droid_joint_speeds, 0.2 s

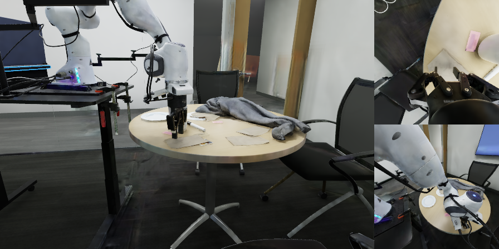R joints -35 60 2 -92 -3 154 -13, 545 -356 38, 0 1 -100, 35 94 1, 55. Camera 618 -1175 332, -4 95 -29, 100 4 0

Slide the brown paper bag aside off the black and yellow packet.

[0.01, 0.07, -0.01, 0.06, -0.01, 0.02, 0.00, 0.37]
